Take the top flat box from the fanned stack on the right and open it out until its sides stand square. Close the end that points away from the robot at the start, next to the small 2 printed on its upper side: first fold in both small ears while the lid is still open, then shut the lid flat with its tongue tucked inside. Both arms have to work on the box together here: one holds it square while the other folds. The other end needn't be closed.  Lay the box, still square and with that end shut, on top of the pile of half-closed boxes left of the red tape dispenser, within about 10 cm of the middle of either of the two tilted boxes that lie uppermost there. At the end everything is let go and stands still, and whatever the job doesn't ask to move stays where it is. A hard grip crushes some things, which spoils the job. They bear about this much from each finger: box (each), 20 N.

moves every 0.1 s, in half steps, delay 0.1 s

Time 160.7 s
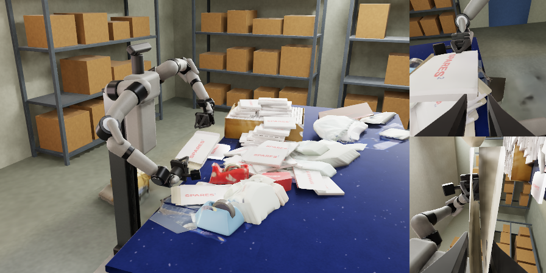C520 R480672646541475588511597523017e402620601 L489650698457524413412509546021e468588797

L491454493521488541500
L497484499543476582500
L497498503548472597500
L497490499545474594500
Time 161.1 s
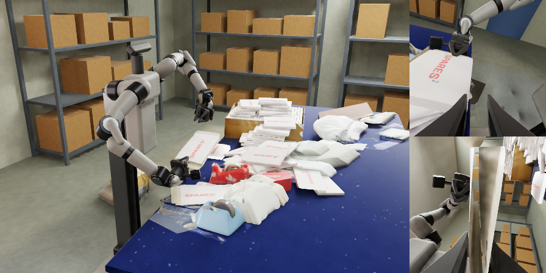C520 R480672646541475588511597523017e402620601 L488643697458525413412465533021e464579798

L497490497545474594500
L498490494547474594500
L501496496547476594500
L500494494545476594500
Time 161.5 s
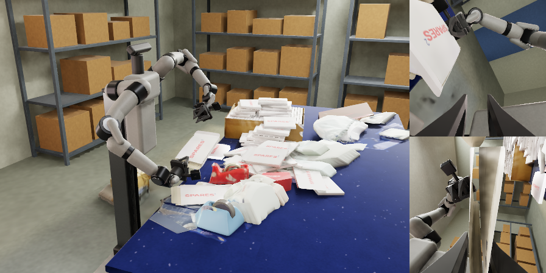C520 R480672646541475588511597523017e402620601 L487642698458525413450413499021e465577797

L499494492525486552500
L496496495505500513500
hold
hold
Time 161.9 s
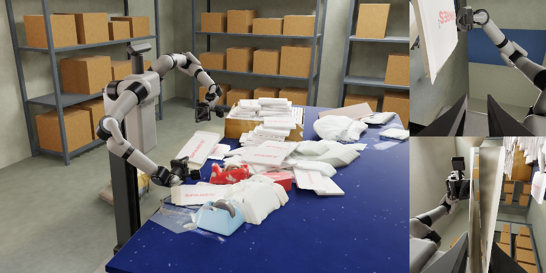C520 R480672646541475588511597523017e402620601 L488642697458525413489403478021e470582795

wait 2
L524512489498496501500
L551526482496490499500
L559534476494488500500
L537520480494492500500
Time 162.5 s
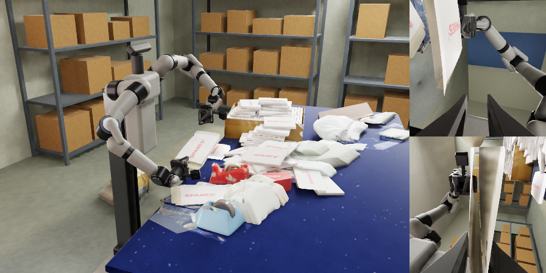C520 R480672646541475588511597523017e402620601 L494646696461524411490403478021e473585793

L539518479492490501500
L555524476489486500500
L566532472488482502500
L535518479492490503500
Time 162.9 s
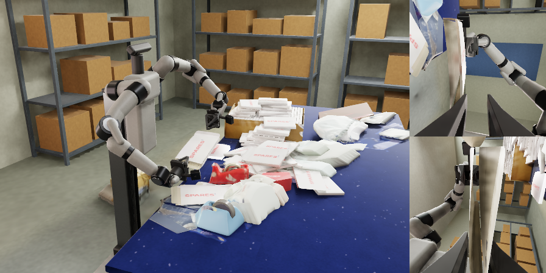C520 R480672646541475588511597523017e402620601 L504651692468519407492402483021e478592791

L535512474492490501500
L553514466492488501500
L559518464492486501500
L547516453494488502500
